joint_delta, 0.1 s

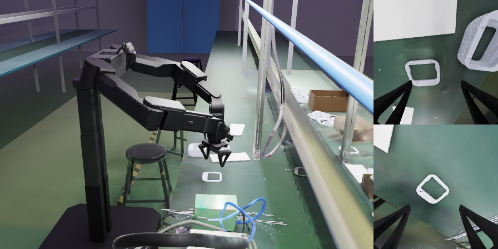R joints -70 36 89 -67 -75 13 73, 525 -243 85, 0 0 -100, 71 -70 0, 99. L joints 73 -16 -101 55 69 -38 -63, 517 94 55, -2 1 -100, -99 -14 2, 99. Camera 560 -1766 809, -10 93 -34, 99 10 0

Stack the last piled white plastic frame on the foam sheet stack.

R502499499504495503501501 L497518513419491474519501
